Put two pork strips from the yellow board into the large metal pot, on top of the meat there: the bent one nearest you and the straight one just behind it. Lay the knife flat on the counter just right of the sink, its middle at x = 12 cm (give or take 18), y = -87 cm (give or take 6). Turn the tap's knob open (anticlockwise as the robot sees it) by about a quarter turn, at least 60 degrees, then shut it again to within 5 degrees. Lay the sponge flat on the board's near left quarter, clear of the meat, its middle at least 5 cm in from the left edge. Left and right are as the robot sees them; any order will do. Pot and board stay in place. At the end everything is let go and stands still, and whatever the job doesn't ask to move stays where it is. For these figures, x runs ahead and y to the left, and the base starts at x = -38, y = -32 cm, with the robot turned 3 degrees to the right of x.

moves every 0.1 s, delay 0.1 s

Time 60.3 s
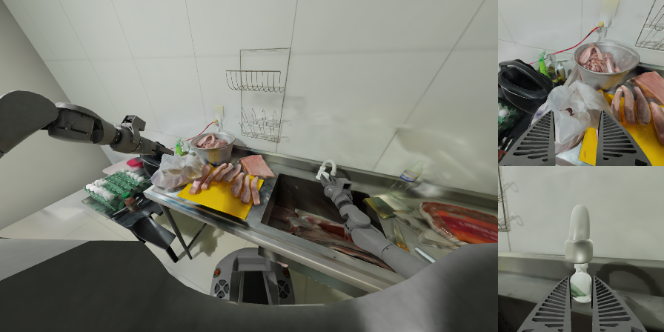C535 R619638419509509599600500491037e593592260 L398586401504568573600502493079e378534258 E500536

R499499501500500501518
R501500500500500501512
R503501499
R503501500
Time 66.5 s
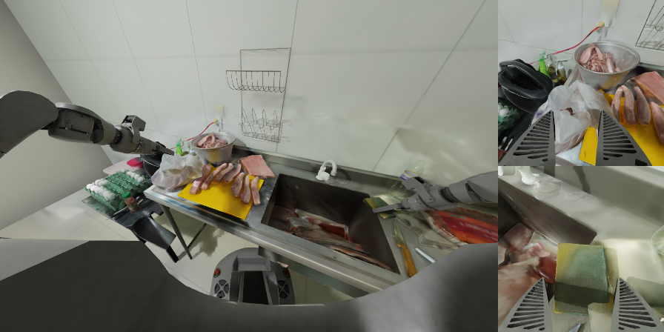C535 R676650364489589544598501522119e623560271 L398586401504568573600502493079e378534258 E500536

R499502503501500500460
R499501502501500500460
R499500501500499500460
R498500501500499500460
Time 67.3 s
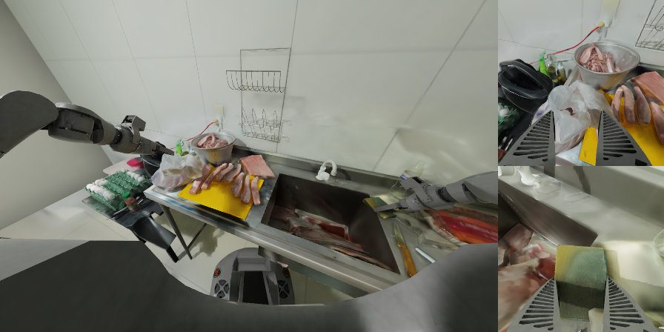C535 R676651365489589544598501522082e622560274 L398586401504568573600502493079e378534258 E500536

R503490518
R502485519
R501474513
R500465508
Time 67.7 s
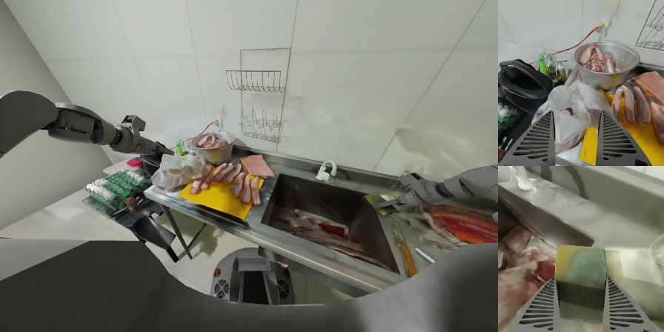C535 R677648370489589544598501522082e620558281 L398586401504568573600502493079e378534258 E500536

R501463501
R501465498
R501479498
R501492498
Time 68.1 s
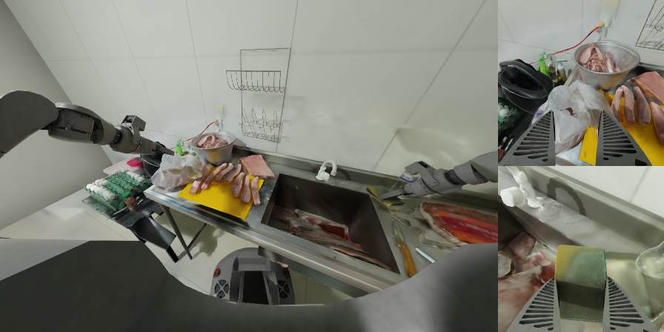C535 R677635372489589544598501522082e624554278 L398586401504568573600502493079e378534258 E500536

hold
hold
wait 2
R484499499500499500490
R470498498500498500490
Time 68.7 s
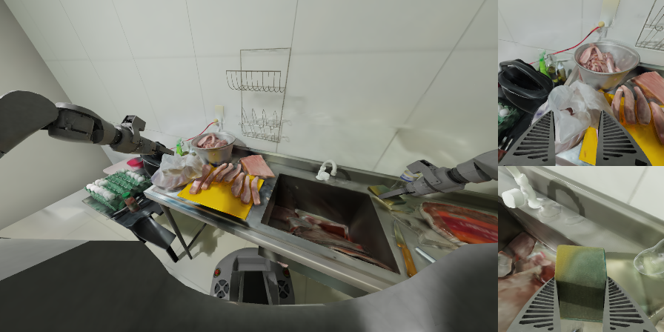C535 R676633372489589545598501522082e625553276 L398586401504568573600502493079e378534258 E500536

R465505490498497499490
R465508488497497499490
R465508488497496499490
R464506490498496499490e499512483
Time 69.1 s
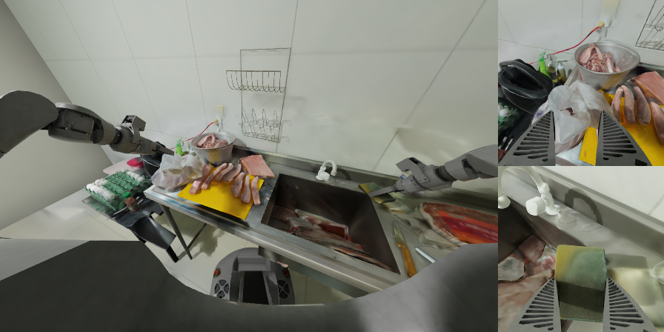C535 R662631372487588546597501525082e628554266 L398586401504568573600502493079e378534258 E500536

R464506491498497499490e496516486
R460512489497497500490
R463508493498497500490
R462504495499497501490
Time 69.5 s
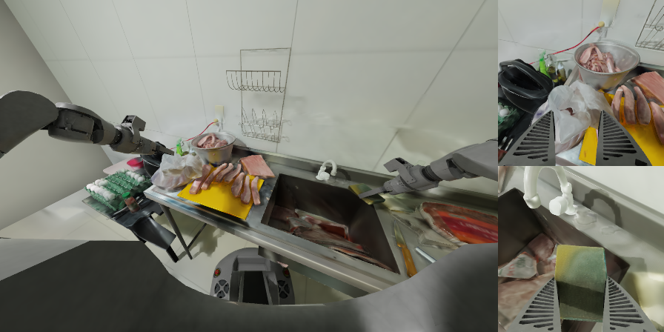C535 R648631371486589544596500530082e627557261 L398586401504568573600502493079e378534258 E500536

R462503496500497501490
R462503496
R461503496499497500490
R461502497499497500490
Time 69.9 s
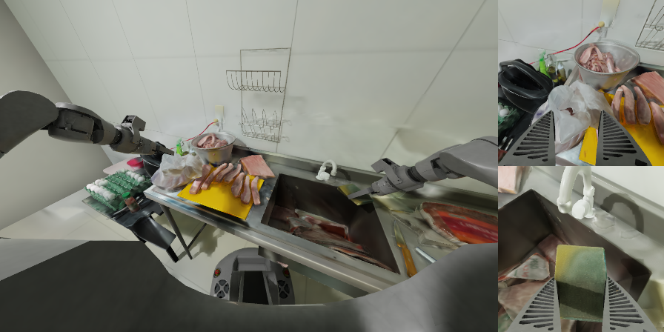C535 R634631370484589543594500533082e626561258 L398586401504568573600502493079e378534258 E500536

R462501499500497500490
R461499500500497500490
R461499501500497500490
R461498502501497501490
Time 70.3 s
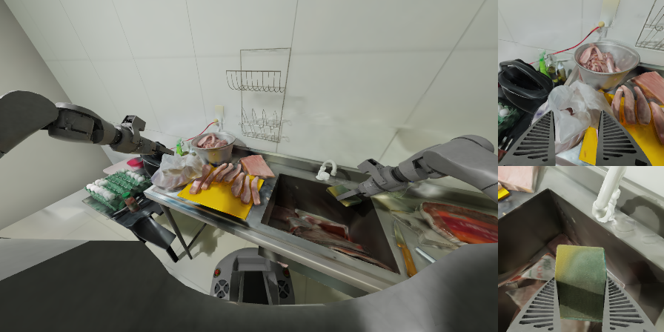C535 R619631369483589542593500537082e624565259 L398586401504568573600502493079e378534258 E500536

R461498502501497501490
R461499501500497501490e498502507
R461498502500497500490e504492507
R467496503501497499490
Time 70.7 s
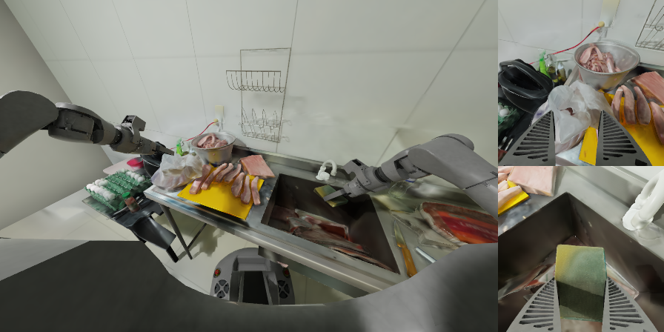C535 R603632368480589541591502541082e621568261 L398586401504568573600502493079e378534258 E500536

R468495504501497499490
R465497503
R466495505501497499490
R466495506502497499490
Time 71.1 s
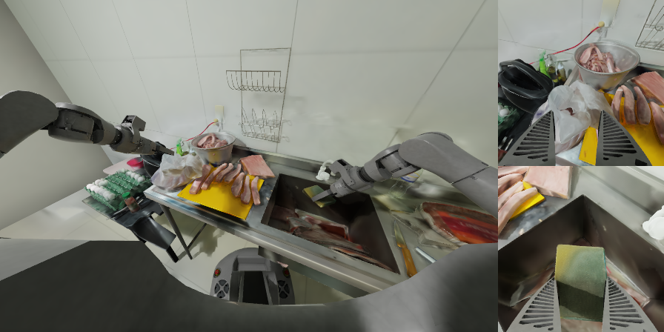C535 R589632368479589540590502544082e622566265 L398586401504568573600502493079e378534258 E500536

R466494507502497500490
R463496505501497500490e496498516
R463496506501497500490e495499518
R466492510502498500490
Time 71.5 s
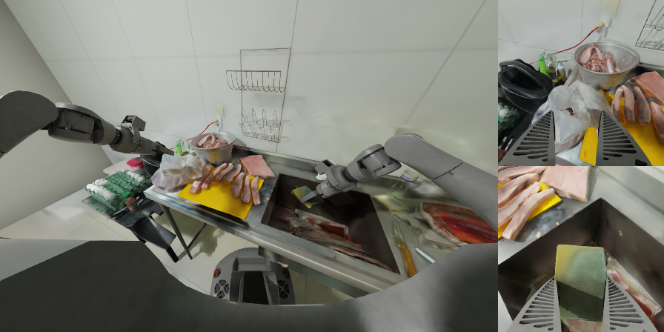C535 R574633368478590538588501548082e620566271 L398586401504568573600502493079e378534258 E500536

R464493509502497500490
R461496506501497500490e489504519
R461496507501497501490
R463493511502498501490
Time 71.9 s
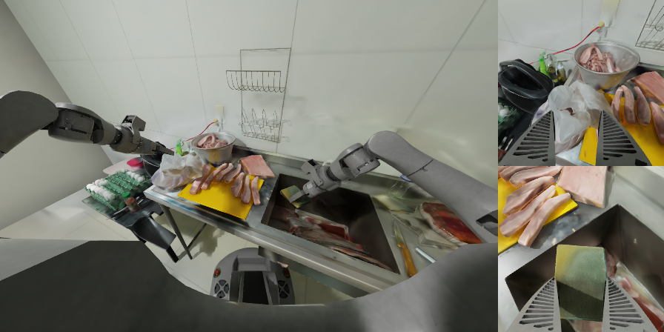C535 R560633369477590538586501551082e615568277 L398586401504568573600502493079e378534258 E500536

R462496508502497501490
R461497506501497500490e490497519
R461498505500497500490e492492520
R466491513502498500490
